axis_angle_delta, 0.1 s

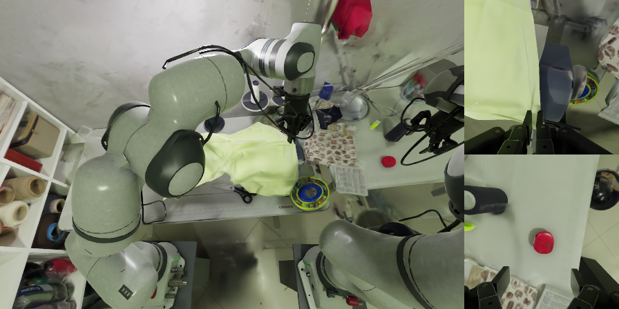R 404 -633 233, 1 0 -100, -98 -22 0, 75. L 406 -185 263, -44 -2 -90, 28 -95 -11, 9. Camera 4 -14 890, 47 6 -88, 3 -100 -5

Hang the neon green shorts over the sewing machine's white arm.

right position: 0.0 0.0 0.0; gripper: 7.5
left position: 0.0 0.0 -0.1; rotation: 0.00 -0.77 -0.64 0.1; gripper: 0.4
